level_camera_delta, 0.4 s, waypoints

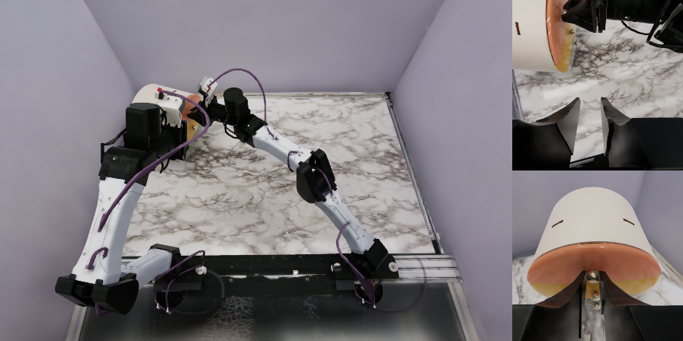R -217 730 648, -93 3 36, 36 1 93, 19. L -209 635 451, 19 60 78, 97 0 -23, 30. Camera 954, 0 87 50, 100 0 0

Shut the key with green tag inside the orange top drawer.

R497501502501502500494 L500500500500500500501
